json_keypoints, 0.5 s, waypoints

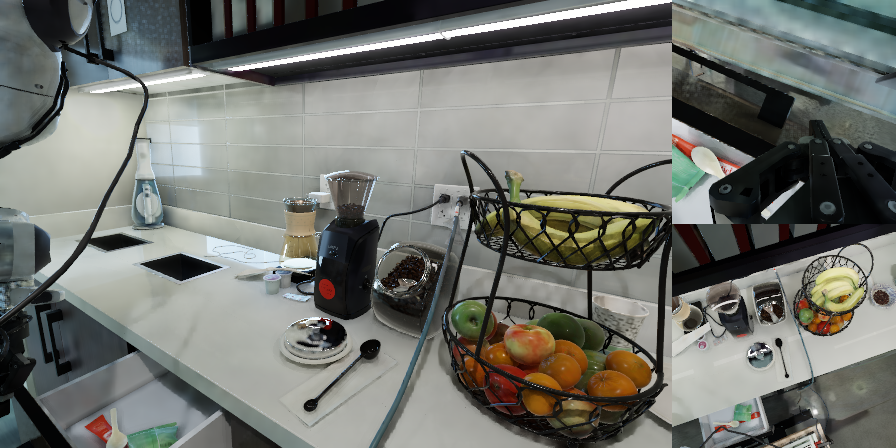R 138 261 -54, -20 -27 -94, -34 92 -19, 0. Camera 13 -479 402, 84 49 -22, 51 -86 3
{"arm": {"points": [161.7, 292.6, 59.5, 141.0, 251.5, -51.8, 134.2, 270.0, -55.5]}}

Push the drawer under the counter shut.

{"arm": {"points": [193.7, 295.5, 51.4, 198.6, 248.8, -59.4, 190.9, 266.7, -65.5]}}
